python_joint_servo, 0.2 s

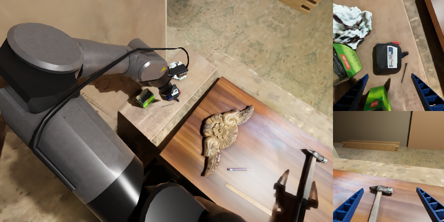R joints 6 -10 -31 -119 114 -53 42, 432 -322 168, 92 24 -30, 25 -97 0, 101. L joints -68 104 -97 -104 -73 -35 -75, 318 446 94, 24 -10 -96, -36 -93 0, 85. Camera 86 258 726, 23 18 -96, 64 -77 0
right.servo_j([0.112, -0.176, -0.541, -2.076, 1.996, -0.923, 0.728])
right.gripper.move(0.101)
left.servo_j([-1.195, 1.819, -1.696, -1.811, -1.280, -0.608, -1.307])
left.gripper.move(0.085)

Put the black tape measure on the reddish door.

left.servo_j([-1.185, 1.798, -1.702, -1.791, -1.281, -0.594, -1.308])
left.gripper.move(0.086)
